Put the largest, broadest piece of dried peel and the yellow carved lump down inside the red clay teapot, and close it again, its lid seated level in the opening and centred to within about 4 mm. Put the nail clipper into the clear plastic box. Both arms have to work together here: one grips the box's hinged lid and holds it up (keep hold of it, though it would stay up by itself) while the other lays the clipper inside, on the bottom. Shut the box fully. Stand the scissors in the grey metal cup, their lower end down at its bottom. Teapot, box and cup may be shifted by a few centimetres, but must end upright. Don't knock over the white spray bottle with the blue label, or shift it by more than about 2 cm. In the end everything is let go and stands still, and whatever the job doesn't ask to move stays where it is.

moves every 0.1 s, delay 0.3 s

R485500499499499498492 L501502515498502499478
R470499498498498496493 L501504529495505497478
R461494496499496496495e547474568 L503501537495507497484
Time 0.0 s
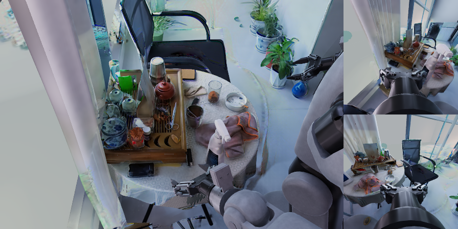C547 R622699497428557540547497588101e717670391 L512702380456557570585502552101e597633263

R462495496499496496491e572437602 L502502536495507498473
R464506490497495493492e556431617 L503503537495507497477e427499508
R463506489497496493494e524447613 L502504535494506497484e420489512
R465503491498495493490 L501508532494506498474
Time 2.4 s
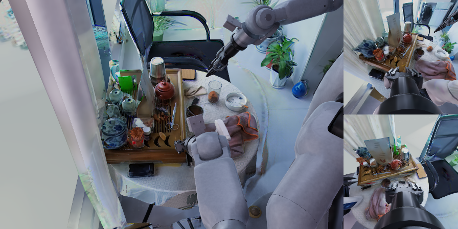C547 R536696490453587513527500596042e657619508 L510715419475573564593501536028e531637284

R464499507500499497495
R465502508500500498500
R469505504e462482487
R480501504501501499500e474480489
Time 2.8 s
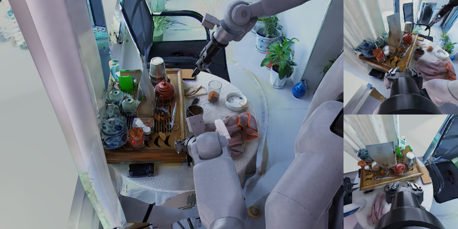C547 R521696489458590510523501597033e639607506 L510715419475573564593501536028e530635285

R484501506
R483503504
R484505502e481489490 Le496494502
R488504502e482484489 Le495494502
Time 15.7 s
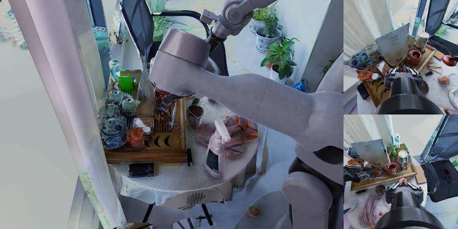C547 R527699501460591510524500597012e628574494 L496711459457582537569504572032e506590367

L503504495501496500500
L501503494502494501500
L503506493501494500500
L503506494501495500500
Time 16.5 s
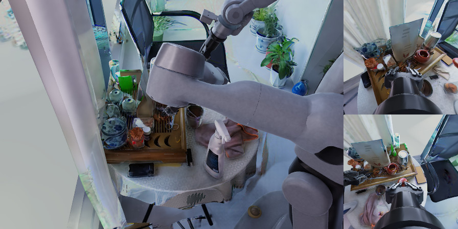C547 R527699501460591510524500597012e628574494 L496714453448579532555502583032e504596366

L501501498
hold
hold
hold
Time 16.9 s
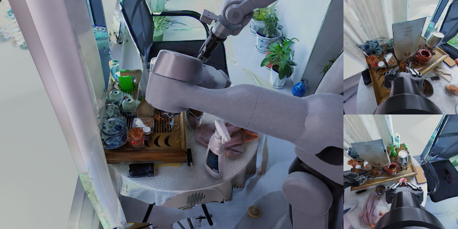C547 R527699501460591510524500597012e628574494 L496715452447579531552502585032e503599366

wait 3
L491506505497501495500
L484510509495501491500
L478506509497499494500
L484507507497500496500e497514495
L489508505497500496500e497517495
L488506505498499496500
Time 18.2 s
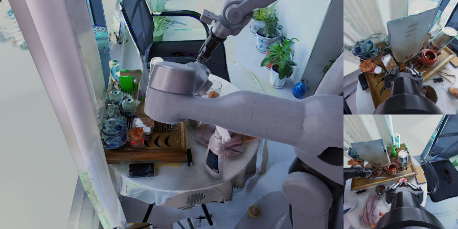C547 R527699501460591510524500597012e628574494 L488721456460588525554501584032e502606363

L498507500
L497505501
L498504502
L500502502
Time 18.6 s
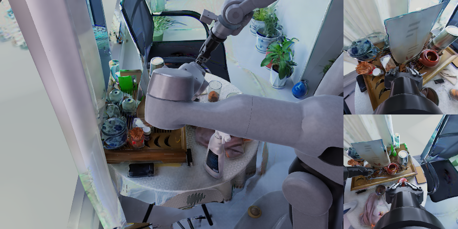C547 R527699501460591510524500597012e628574494 L488723456461589524554501584032e502609363

Le499506498
L501502500500500500495e499506498
L500502499500500500495
L500502499499500500492
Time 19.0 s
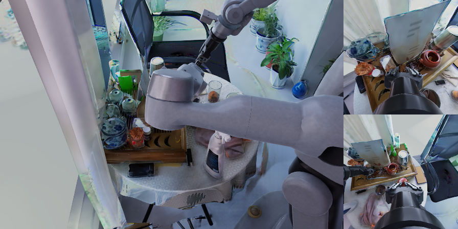C547 R527699501460591510524500597012e628574494 L487724457460588524554501584032e502610363

L500501498499500500492
L500501498499500500492
L500501498500500500492
L500501498500500500495
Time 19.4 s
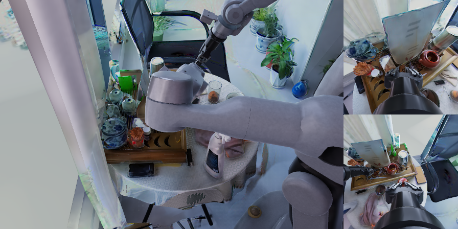C547 R527699501460591510524500597012e628574494 L487724457460588525555501584025e501611363

L500501499500500500495
L500501499500500500506
hold
hold
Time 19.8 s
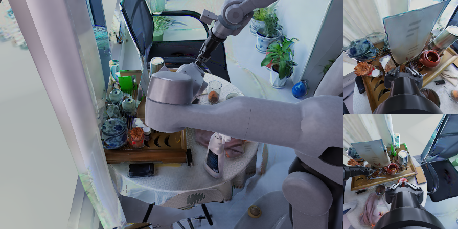C547 R527699501460591510524500597012e628574494 L487724457460588524554501584025e501611363

hold
L502494499
L504486498
L509478503500507499500
L512473509500514499500e498491484
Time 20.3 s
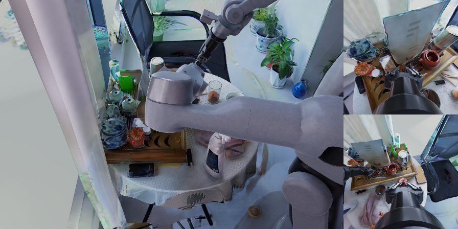C547 R527699501460591510524500597012e628574494 L487724456460589524554502584025e501610362

L512472510500517500500e499492483
L513473510500518499500
L511474514500518499500
L508477517500518499500
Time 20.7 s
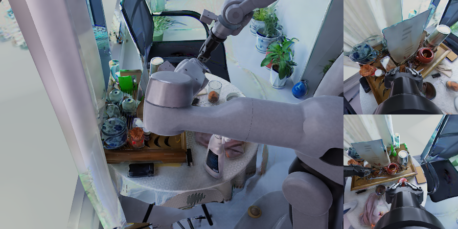C547 R527699501460591510524500597012e628574494 L492717456466590527567503574025e501607358

L505483521499518499500
L500485524500517500500
L499488529500518500500
L497490530499518500500
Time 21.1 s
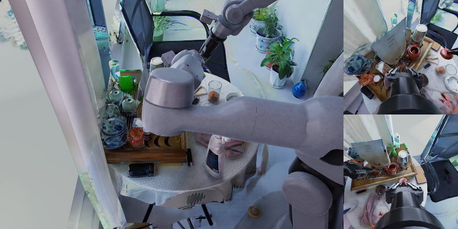C547 R527699501460591510524500597012e628574494 L496709461477592533585502553025e501603356

L495490530500515500500e507484526
L495490527500513500500e508481525
L494492520500511501500
L495494513501505501500
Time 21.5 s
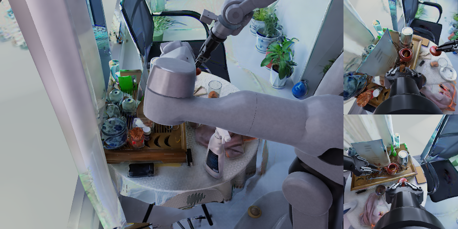C547 R527699501460591510524500597012e628574494 L497708472488592536596501529025e502600362

L497495511500504501500e508484516
L501495512500507500500e510479521
L498492513501506501500
L495494510500504501500
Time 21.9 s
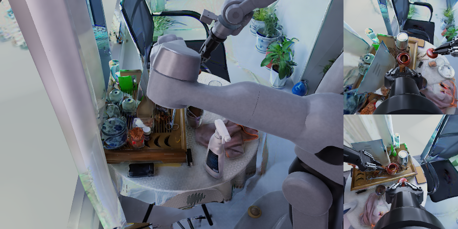C547 R527699501460591510524500597012e628574494 L496707476492593536598501518025e505596369

L499494511500505500500e510486517
L499495511501505500500e512483519
L497493511501504501500
L498495508500503501500
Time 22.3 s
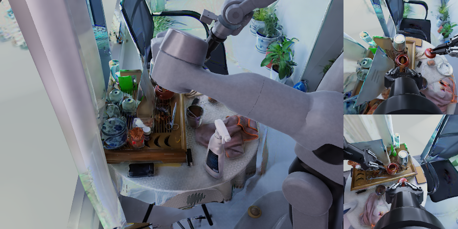C547 R527699501460591510524500597012e628574494 L497707480496593536599500510025e508592375

L500494507e507491509
L500495504e506491507
L500494505
L500495505
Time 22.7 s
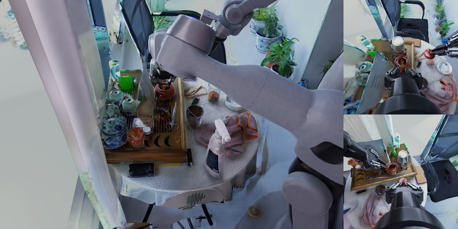C547 R527699501460591510524500597012e628574494 L496706481497593535600501507025e510588379

L501495505
L501496503
L501497503
L501499501
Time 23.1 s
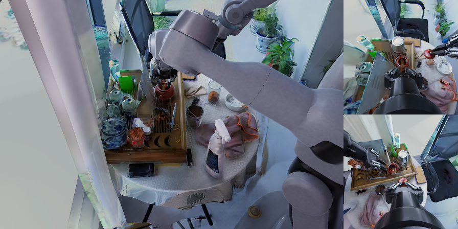C547 R527699501460591510524500597012e628574494 L496706482497593536600501506025e511587380

hold
hold
hold
L499502512
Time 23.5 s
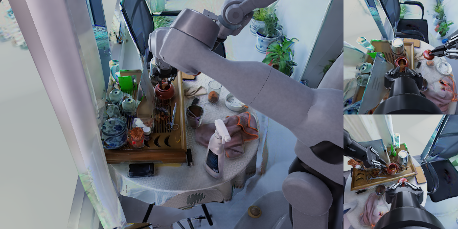C547 R527699501460591510524500597012e628574494 L496705483497593536600501506025e512587381

L499505521
L499504517
L497506511e509500517
L497509510e509501518
L498507507
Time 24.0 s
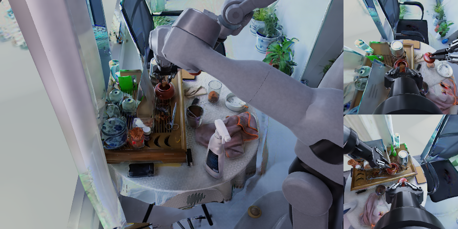C547 R527699501460591510524500597012e628574494 L496706488497593536600501505025e513588385

L498507502
L499509500
L500511500
L499506500
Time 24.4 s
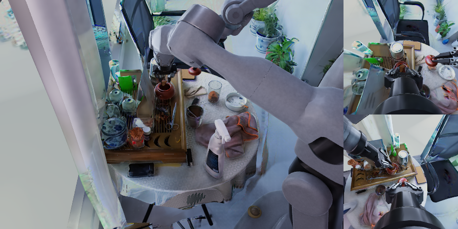C547 R527699501460591510524500597012e628574494 L495709491497593537600501506025e515590390

L499505500e504498506
L499506500e504499506
L499506500
L499507500
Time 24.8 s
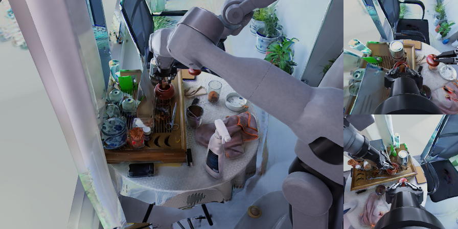C547 R527699501460591510524500597012e628574494 L496712491497593537600501506025e515591391

L500506500
L500503500500500500514
L499501500500500500505
hold
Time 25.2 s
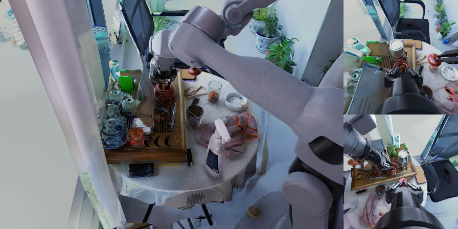C547 R527699501460591510524500597012e628574494 L496714491497593536600501506025e516591392

hold
hold
hold
hold
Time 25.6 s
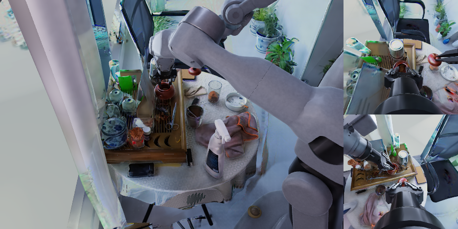C547 R527699501460591510524500597012e628574494 L496714491497593537600501506031e516590392

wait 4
L500485494
L501471488
L504471482498506502500
L513483476495513503500
L516490473493517503500
L513491473493517503500
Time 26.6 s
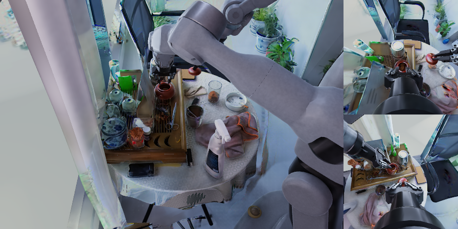C547 R527699501460591510524500597012e628574494 L495705487497593535600503502031e516585389

L508495478493517503506
L506498483493518503506
L502499487493517504513
L498498489493517504510
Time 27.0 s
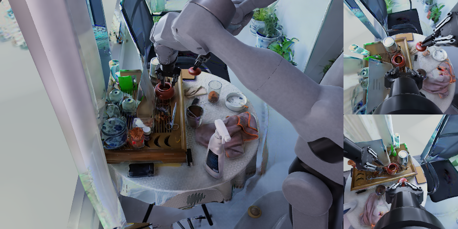C547 R527699501460591510524500597012e628574494 L500702476500597526597506476032e519577387

L497500490493517504514
L495501491494517504510
L495502494494517504508
L493503496493517504500e499510507
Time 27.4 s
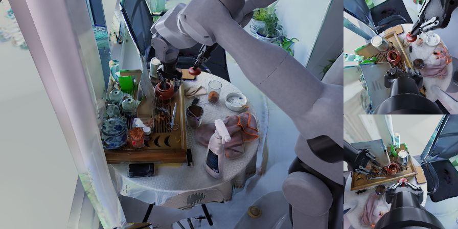C547 R527699501460591510524500597012e628574494 L501703470500599514587507451046e523575391

L493505498494516503500e494516505
L494505502496513502500
L493503502497510502500
L496503502497509502500e495513502
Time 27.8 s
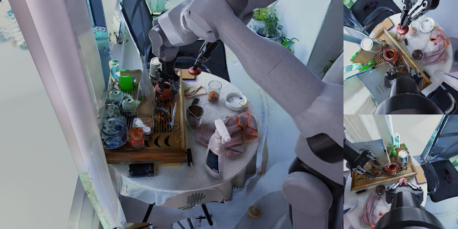C547 R527699501460591510524500597012e628574494 L498705467497600504571505430053e524577395

L494504500496508502500e491515498
L497503503497507500500
L496502504498508501500
L497501503499506501500
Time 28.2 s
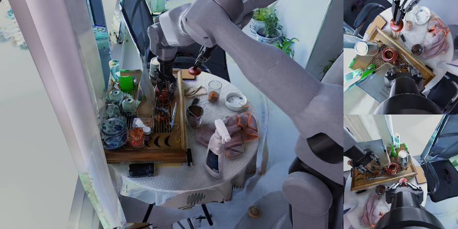C547 R527699501460591510524500597012e628574494 L496707467494600498560502420053e523581397

Le493508495
Le492507494
hold
hold
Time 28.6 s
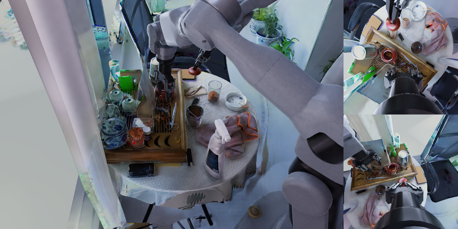C547 R527699501460591510524500597012e628574494 L494708468492600496553501415053e523584398

hold
hold
hold
hold
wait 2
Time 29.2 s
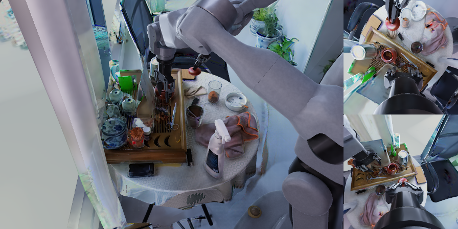C547 R527699501460591510524500597012e628574494 L495708468493600497553501415053e521586397

hold
L500511500
L501522500500501501500
L503527498
L504523498e489523496
L502518499499501500500e488523494
